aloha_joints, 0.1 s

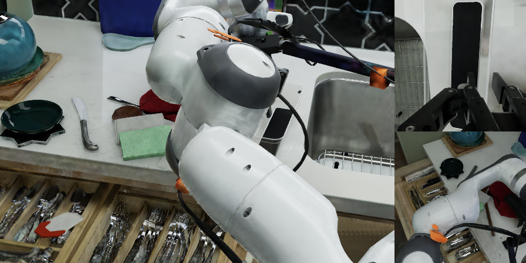R joints -9 67 -80 -69 53 80 2, 397 -530 48, -27 12 -95, 95 21 -24, 27. Camera -64 534 749, 42 -72 -55, -86 -50 0
[-0.154, 1.174, -1.402, -1.201, 0.928, 1.391, 0.034, 0.31]

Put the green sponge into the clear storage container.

[-0.149, 1.173, -1.403, -1.212, 0.932, 1.401, 0.030, 0.31]
